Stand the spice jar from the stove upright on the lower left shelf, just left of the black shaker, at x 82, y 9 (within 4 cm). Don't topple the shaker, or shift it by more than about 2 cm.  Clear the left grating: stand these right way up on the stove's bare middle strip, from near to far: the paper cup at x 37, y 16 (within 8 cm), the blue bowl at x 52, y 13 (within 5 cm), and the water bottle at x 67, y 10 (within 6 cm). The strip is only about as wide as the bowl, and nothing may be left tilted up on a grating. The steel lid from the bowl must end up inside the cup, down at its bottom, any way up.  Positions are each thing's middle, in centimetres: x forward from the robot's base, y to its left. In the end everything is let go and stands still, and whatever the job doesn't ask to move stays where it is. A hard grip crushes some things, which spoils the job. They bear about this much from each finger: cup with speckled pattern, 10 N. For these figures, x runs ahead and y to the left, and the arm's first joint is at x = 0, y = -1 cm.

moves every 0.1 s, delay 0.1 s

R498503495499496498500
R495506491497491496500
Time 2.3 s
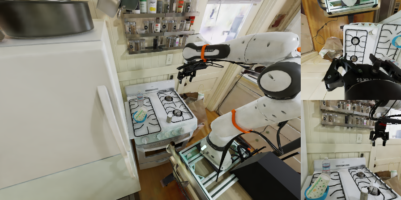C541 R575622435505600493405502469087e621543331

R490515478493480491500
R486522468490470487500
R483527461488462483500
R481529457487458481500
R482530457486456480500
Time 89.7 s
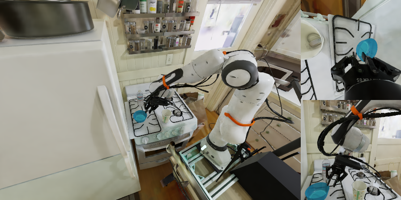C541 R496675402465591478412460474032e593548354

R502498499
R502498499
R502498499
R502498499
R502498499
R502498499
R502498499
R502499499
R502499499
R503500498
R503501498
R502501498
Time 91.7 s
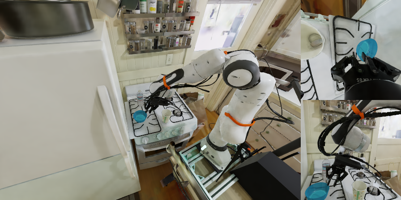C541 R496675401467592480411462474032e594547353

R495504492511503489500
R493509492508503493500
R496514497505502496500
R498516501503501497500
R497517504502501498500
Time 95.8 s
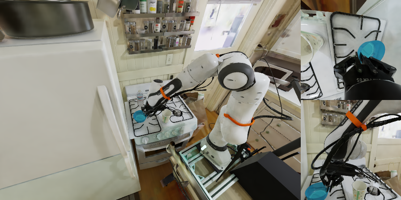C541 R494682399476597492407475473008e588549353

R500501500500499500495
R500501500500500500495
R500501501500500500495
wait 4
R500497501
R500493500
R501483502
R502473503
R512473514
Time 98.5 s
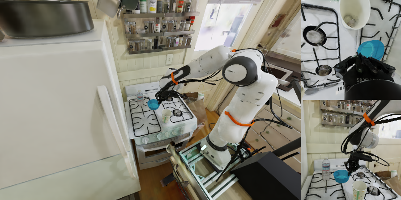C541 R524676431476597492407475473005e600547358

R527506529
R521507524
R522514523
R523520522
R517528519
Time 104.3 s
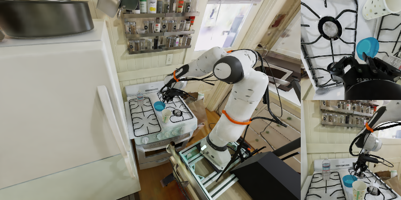C541 R540682444477597491407475473042e598549365

R458436503500500501509
R454438504
R452441504
R451443505
R448450506501498498500
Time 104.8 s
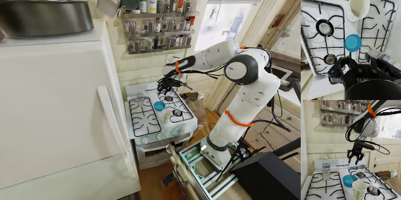C541 R528657444476597491407474474056e603546358

R446455506501497497500
R444466506502496495500
R442477508502495494500
R449489509502495495500
R446499511502494494500
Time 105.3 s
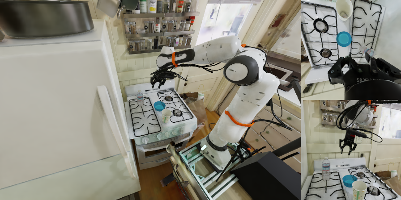C541 R512640444480598493407478470056e600547358

R444504511502493492500
R446506510502493492500
R442508510503493492500
R442510509503492492500
R445511508502493492500
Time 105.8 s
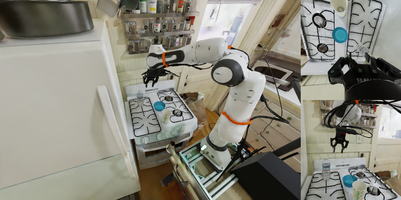C541 R499638445489599495408488463056e590551363

R453511507502494494500
R458511507501495495500
R463510506501495496500
R466509505501495496500
R467509503501495497500
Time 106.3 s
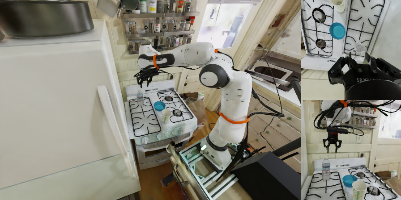C541 R488639446497600498409496458056e580557368

R469509501500496498500
R471510500500496498500
R473510500500496498500
R473510500500496498500
R473510499500497499500
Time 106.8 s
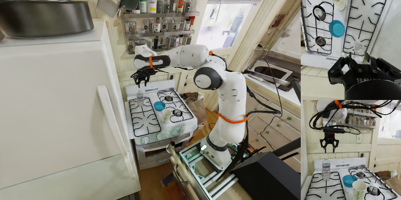C541 R484639447500600499411500455056e575561370

R476510499
R479510498
R482509498
R483509497
R483509497
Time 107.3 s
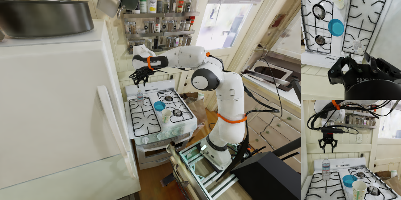C541 R482640448501600500411501455056e573563371

R484509497
R485509497
R489506498
R494503499
R498499500
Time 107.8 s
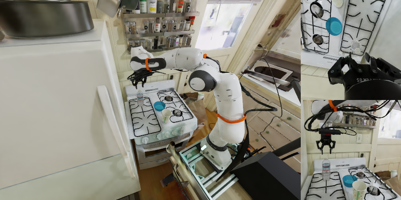C541 R478642447501600499412501453056e571565372

R500497499
R501497499
R502498499
R502500499
R502500498
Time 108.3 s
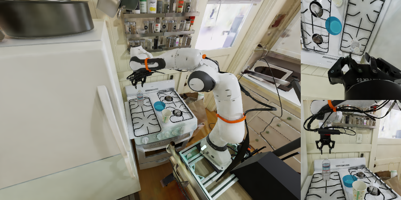C541 R477642447501600500412501453056e570566372

R502500498
R502500498
R502500498
R502500498
R502500498
R502500498
R502500498
R501500499
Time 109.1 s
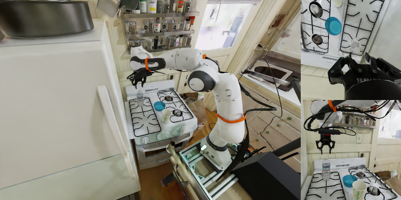C541 R477642447501600499412500453056e570566372

R501499499
hold
hold
hold
hold
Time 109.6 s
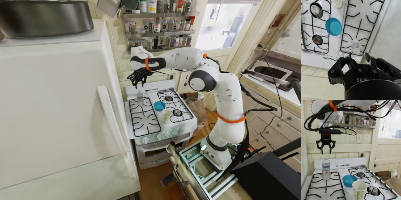C541 R478642447501600499412500453056e571566372

hold
R499505500
R499510500
R498515500
R498517500
R497517500
R497514500
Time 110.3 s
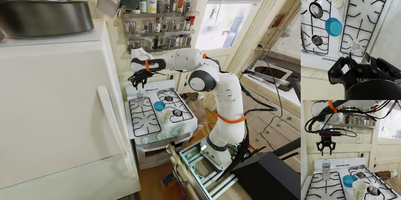C541 R479645447502600498412501453056e571565372

R496512500
R496511500
R496511501
R496509501
R496508501
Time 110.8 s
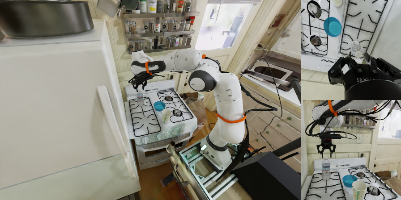C541 R479650446502600498412501453056e571565372

R495508501
R495506501
R495504501
R495503501
R495502502
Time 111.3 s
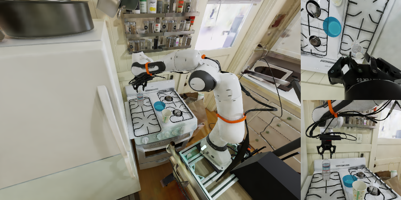C541 R479651446502600498412500453056e571565372

R495502502
R496501501
R497501501
R498501501
R499502501
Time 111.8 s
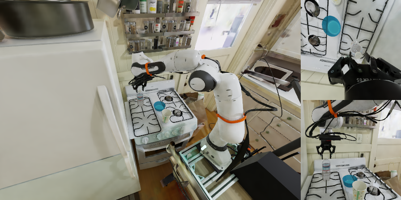C541 R478651446501600499412500453056e571565372

R499502502
R499502502
R499501501
hold
hold
hold
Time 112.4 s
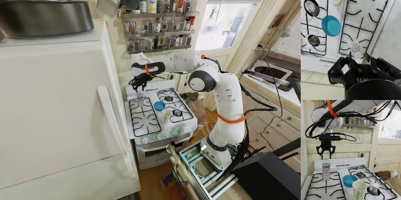C541 R478652446501600499412500453056e570566372

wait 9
R501500500500500499460
R501500500500500499460
R501500500500500499460
R501500500500500499460
R502500500500500499466
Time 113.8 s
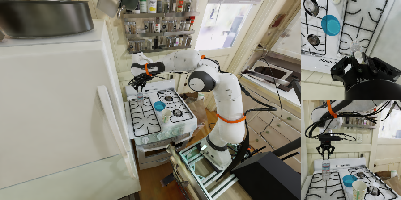C541 R477652446500600499412500453030e570566372

R502500499500500499473
R502500499500500499473
R502500499500500499473
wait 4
R501495500
R501491500
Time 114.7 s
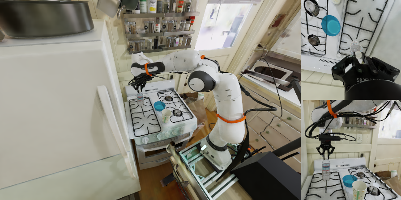C541 R478652446501600499412500453027e570566372

R501480501
R499468502
R500458504
R501453505
R514461514
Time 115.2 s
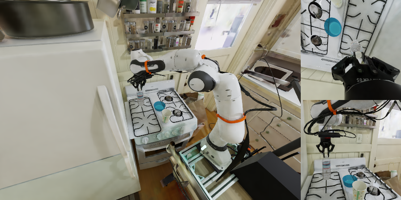C541 R478646446503600498412501452027e570566372

R526470522
R527480522
R532487525
R535490525
R535492522500497502490
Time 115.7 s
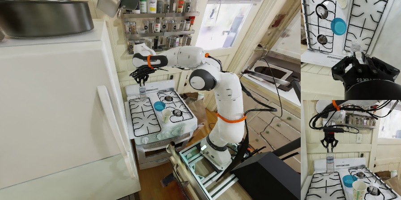C541 R485639453503600499411502455027e573565374

R539492523500497502490
R541492523500497502490
R538491521500498503490
R538491521501498503490
R539491522501497503490
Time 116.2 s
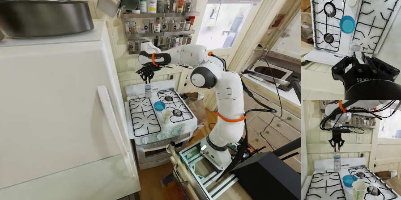C541 R498639464504600498411503455027e577564377

R535492520501497503490
R536495522501497504490
R537498524501497504490
R527498517501497504490
R520506513501498504490
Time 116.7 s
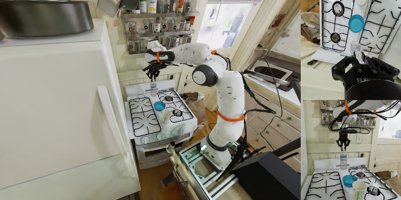C541 R511639473505600498411503454027e580563379

R514513509502498505490
R507521505502498505490
R504525502502497505490
R502523500501498504490
R500519500501498505490
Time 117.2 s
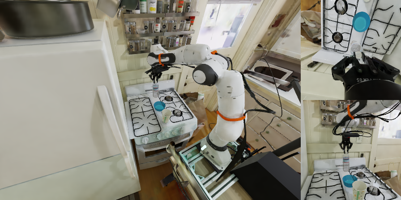C541 R516647476505600498411504454027e582563380

R498514501501498505490
R497509501502498505490
R496506501502498505490
R496505501502498505490
R496503501501498505490
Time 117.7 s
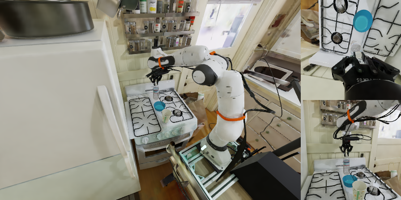C541 R517653476505600498411504454027e581563380

R496504501501498505490
R496505501501498505490
R496503502501498505490
R496504501501498505490
R496505501501498505490
R496505501501498505490
R496505501501498505490
R496505501501498505490
R496505501501498505490
